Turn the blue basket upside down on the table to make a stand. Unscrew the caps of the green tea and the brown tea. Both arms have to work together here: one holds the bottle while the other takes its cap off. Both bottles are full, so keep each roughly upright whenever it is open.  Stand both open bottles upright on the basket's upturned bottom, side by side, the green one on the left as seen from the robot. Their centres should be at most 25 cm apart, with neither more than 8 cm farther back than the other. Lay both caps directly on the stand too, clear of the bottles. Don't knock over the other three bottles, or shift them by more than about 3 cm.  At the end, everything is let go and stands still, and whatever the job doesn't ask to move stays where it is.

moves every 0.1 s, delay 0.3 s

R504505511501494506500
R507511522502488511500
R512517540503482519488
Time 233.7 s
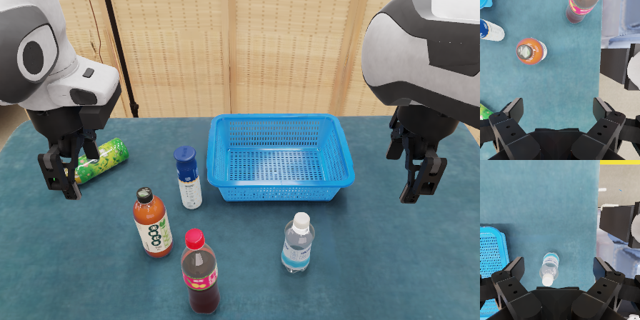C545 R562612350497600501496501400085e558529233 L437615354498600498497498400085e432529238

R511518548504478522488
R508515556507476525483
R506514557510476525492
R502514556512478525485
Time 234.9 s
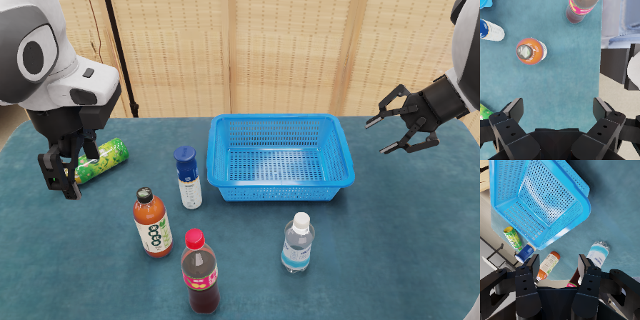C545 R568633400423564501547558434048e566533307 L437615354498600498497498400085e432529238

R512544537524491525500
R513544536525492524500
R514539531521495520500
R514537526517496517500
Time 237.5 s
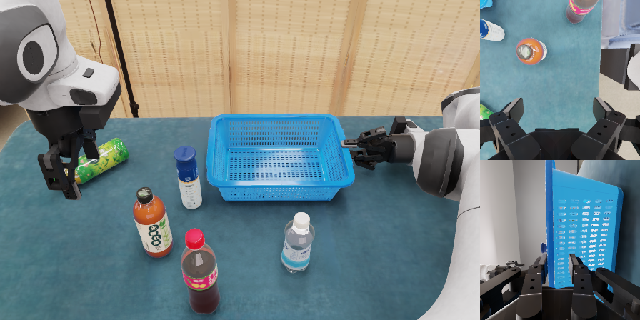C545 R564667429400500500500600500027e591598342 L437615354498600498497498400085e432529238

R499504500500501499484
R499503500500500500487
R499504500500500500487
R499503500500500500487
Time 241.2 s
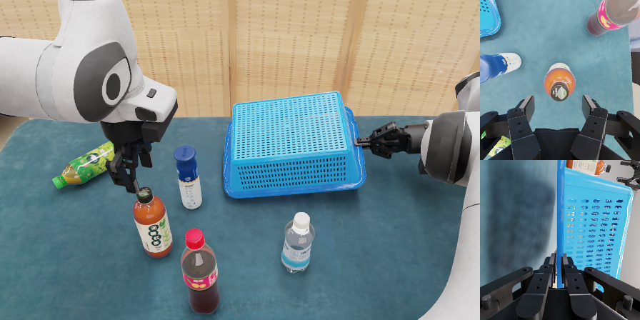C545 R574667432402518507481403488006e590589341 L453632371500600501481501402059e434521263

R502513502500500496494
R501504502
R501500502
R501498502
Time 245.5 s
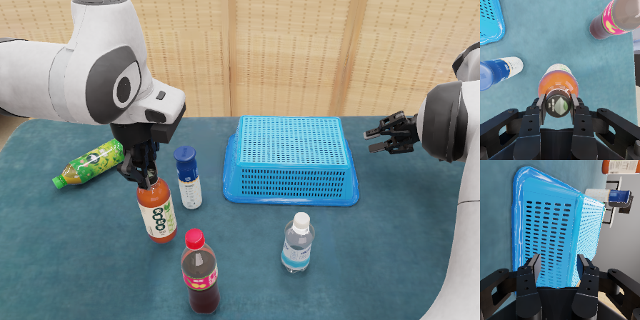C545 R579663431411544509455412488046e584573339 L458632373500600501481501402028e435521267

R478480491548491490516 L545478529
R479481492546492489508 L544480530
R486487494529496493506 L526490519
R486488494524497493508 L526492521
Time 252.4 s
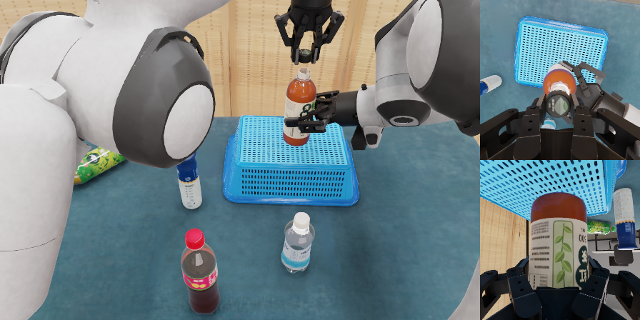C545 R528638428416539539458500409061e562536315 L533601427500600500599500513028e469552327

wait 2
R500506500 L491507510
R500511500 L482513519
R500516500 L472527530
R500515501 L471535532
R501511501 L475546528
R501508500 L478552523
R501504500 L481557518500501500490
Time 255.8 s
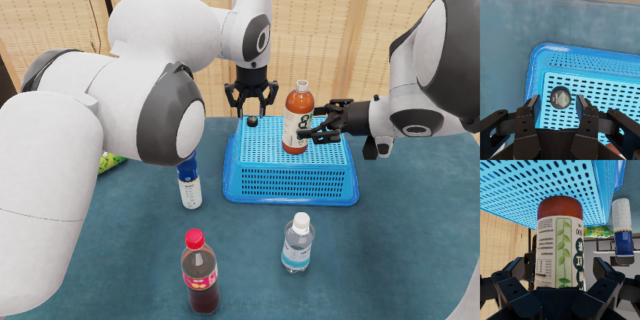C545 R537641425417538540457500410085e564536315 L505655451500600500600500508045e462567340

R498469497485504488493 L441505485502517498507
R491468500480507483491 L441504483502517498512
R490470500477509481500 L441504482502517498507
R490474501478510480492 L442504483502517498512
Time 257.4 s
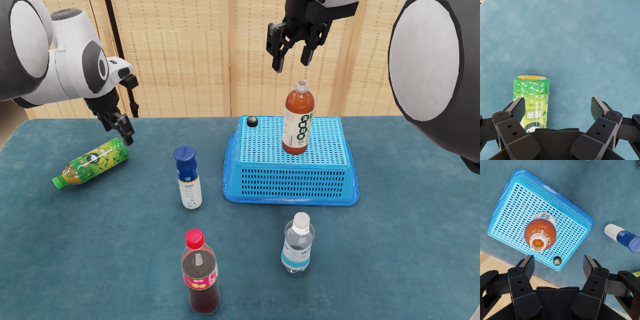C545 R525604423491599505414495450060e551529302 L419662434506599508574501433081e427542327

R479487507 L478502498
R484491506 L494499499
R489494504 L499498499
R497497502 L502498499
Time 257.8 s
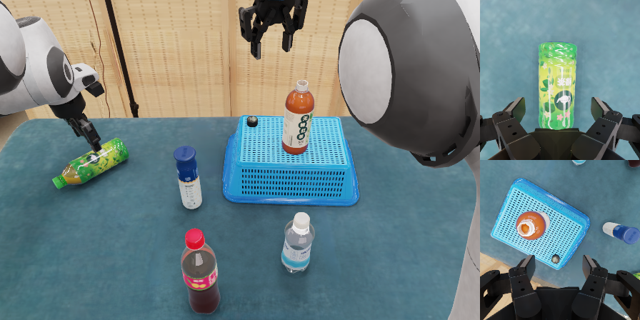C545 R514597426499600500411500455059e546534310 L401665432507599508572501430081e421544328

R500498501 L502498499
L501498499
hold
hold
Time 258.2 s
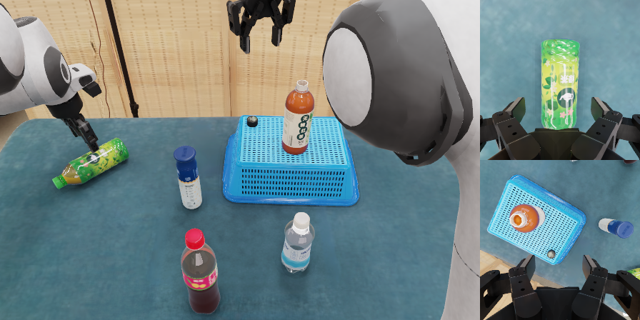C545 R510596427500600500411500455059e544536313 L400665433507599508571500430081e420544328

hold
hold
hold
hold
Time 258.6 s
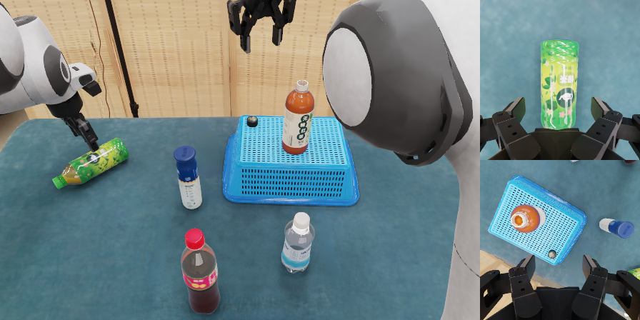C545 R510595428500600500411500455059e544536313 L400664432507599508572500430081e420544328

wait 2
L501511501501501500500
L502521502
L503536504500502500500
L504541506
L503538507
L503532506
L502520504
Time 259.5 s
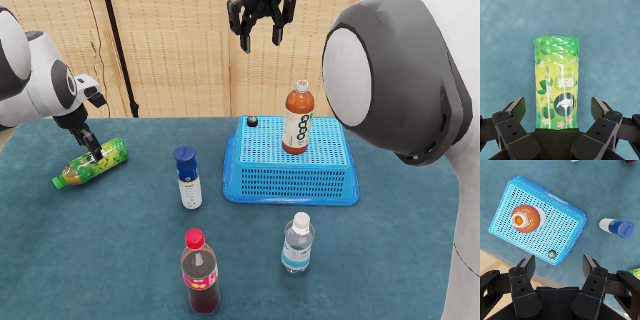C545 R510595428500600500411500455059e544537313 L401674432508599508570500429081e420548332

L501512503
L500505502501501500460
L500502502501500500460
L501501502500500500460
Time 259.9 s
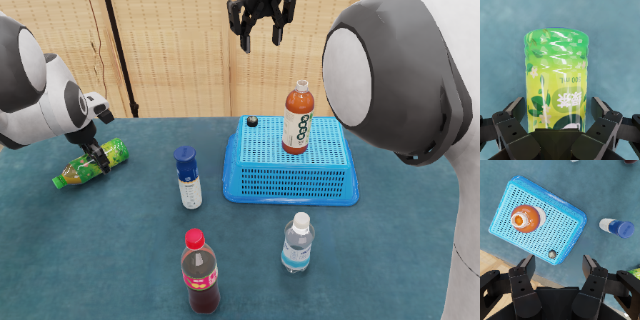C545 R510595428500600500411500455059e544537313 L402686434507599508570500429081e419554337

L501501501500500500460
L501501501500500500460
L501501501500500500460
L501501501500500500460
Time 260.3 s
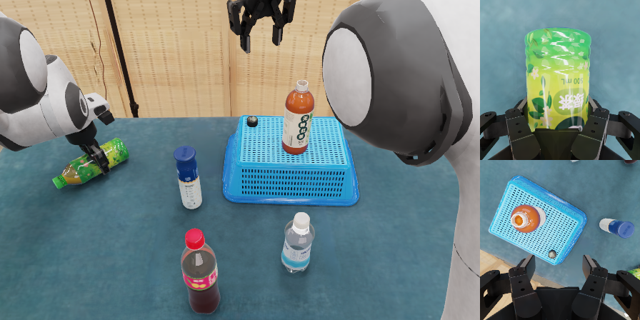C545 R510595428500600500411500455059e544537313 L402686434507599508570501429061e419555338

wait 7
L501491500499499499490
L503481500499498498490
L515469500496491493490
L525462499493483488490
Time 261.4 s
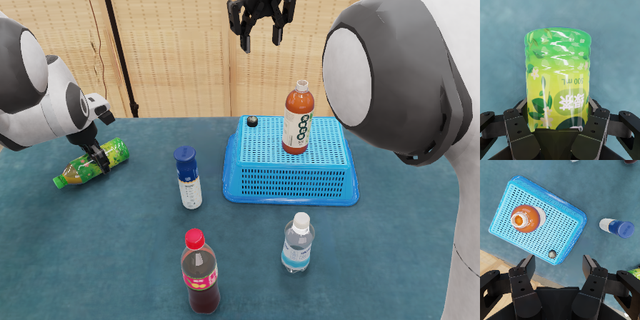C545 R510595428500600500411500455059e544537313 L402686434507599508570500429060e419555337

L541465497487476482490
L547470498484470478490
L552472497479469477490
L551471499477469478490
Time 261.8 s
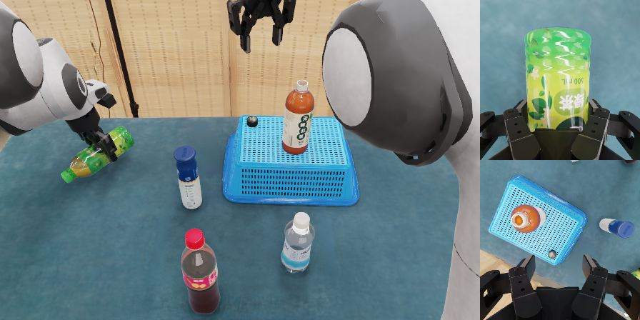C545 R510595428500600500411500455059e544537313 L411676434519598502582486444060e420552335

L551470498473471480490
L552469497471472481490
L552469496468475482490
L552469497467476483490
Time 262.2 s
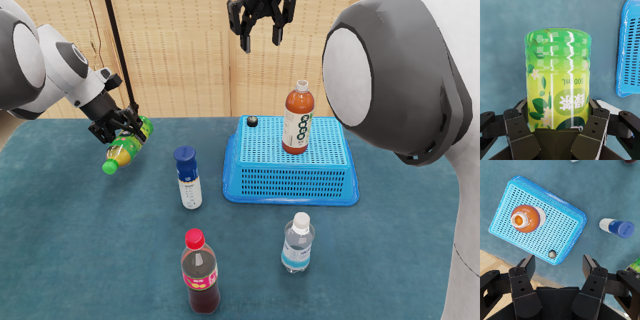C545 R510595428500600500411500455059e544537313 L432666433551586489586449496060e420553337

L552470497464479484490
L552470496462482485490
L553470495460486486490
L553471497460488487490
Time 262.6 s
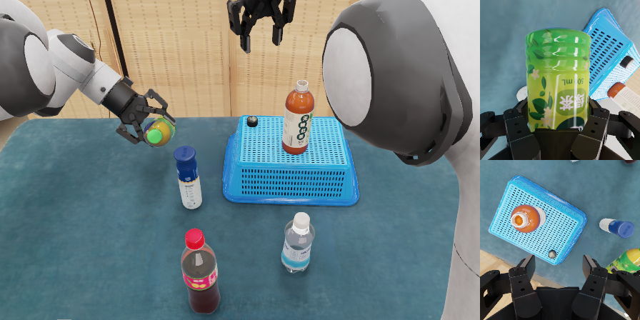C545 R510595428500600500411500455059e544537313 L455655431576561477562443554060e419559341

L554473496464491488490
L553475497469494490490
L554478496479497494490
L555479497488498496490
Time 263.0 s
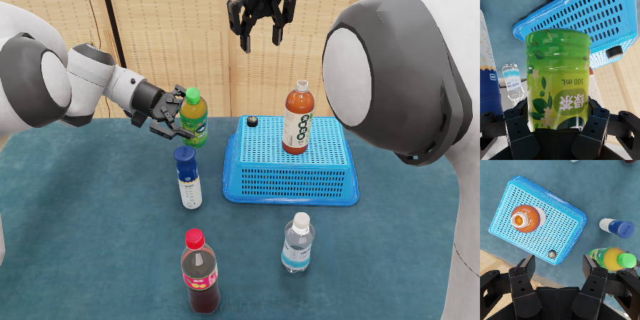C545 R510595428500600500411500455059e544537313 L478646429590528468539478589060e421567345

L552485497495499498490
L548489496
L533494497
L522494499
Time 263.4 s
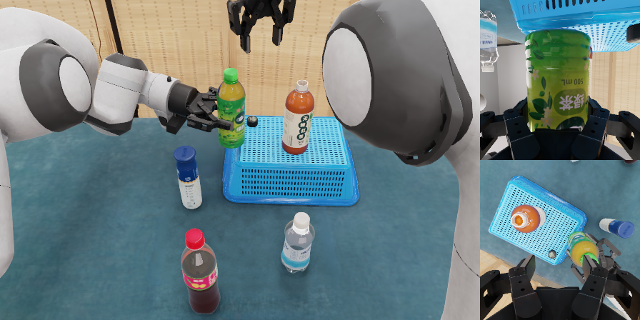C545 R510595428500600500411500455059e544537313 L501640427593512466534501594060e426570348

L507494500
L500493501
L498494501
L499494500
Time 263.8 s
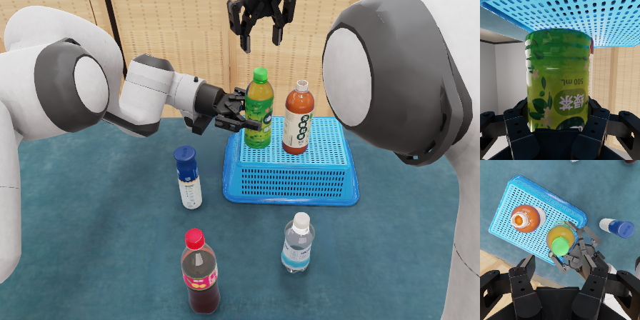C545 R510595428500600500411500455059e544537313 L514640426593512466534501594060e432569348

L499494500
L499494500
L499497500
hold
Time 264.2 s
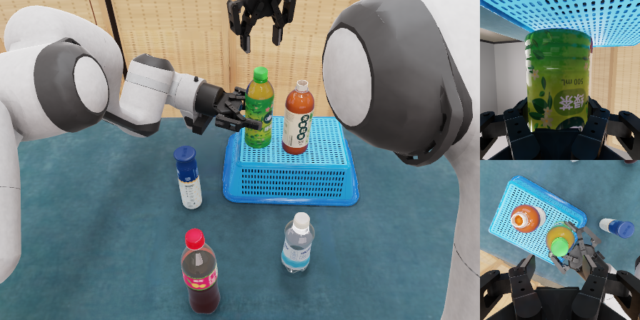C545 R510595428500600500411500455059e544537313 L514639427594511466534501594060e432569348

hold
hold
hold
hold
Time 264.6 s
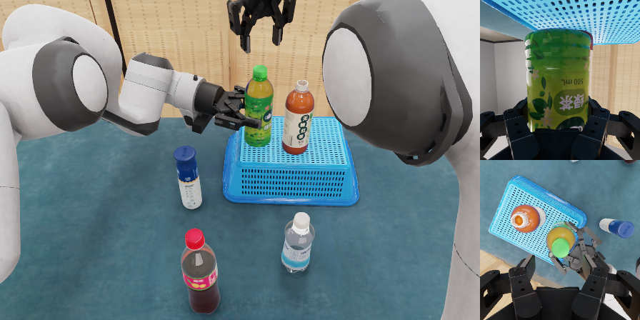C545 R510595428500600500411500455059e544537313 L514638426594511466534501594060e431569347

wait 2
R499511499500500500495
R499521498500500500495
R499531499501500500489
R500531499501500500492
R500521498501500500494
R500513498
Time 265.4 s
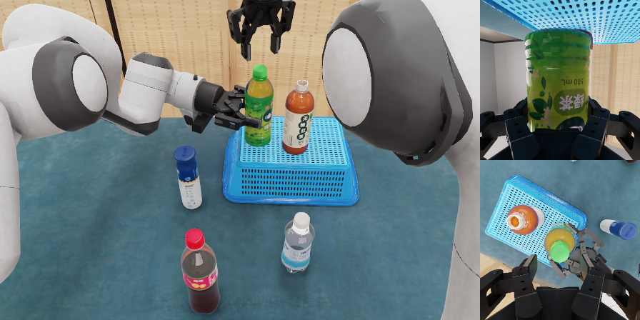C545 R510601427500600500411500455053e544536313 L514638427594511467534501594060e431569347

R500504499500500500460
R500501499500500500460
R500499500500500500460
R500500500500500500466
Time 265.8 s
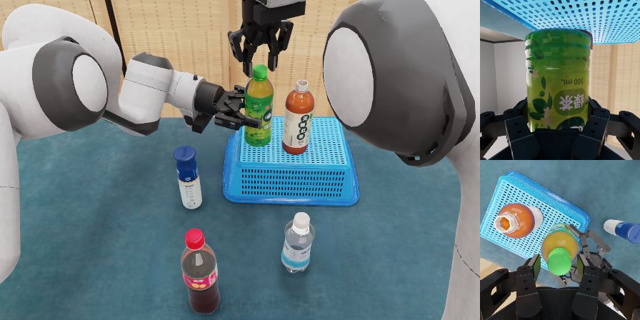C545 R510609427500600500411500455045e544536313 L514638427594511467534501594060e431569347

R500500500500500500472
R500500500500500500472
R500500500500489500472
R500500500500478500490
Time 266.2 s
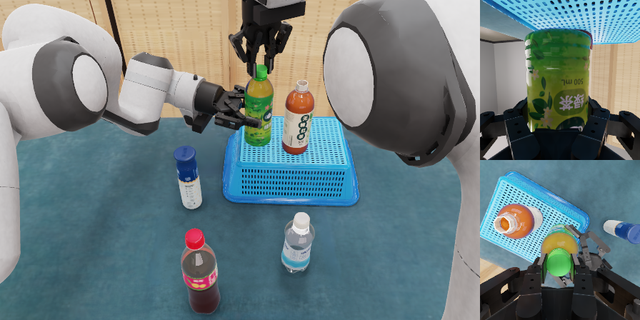C545 R510609427500600500411500455028e544536312 L514638427594511467534501594060e431569347

R500499500500464501490
R500499500500453501490
R501499500500449501490
R501499500500449500490
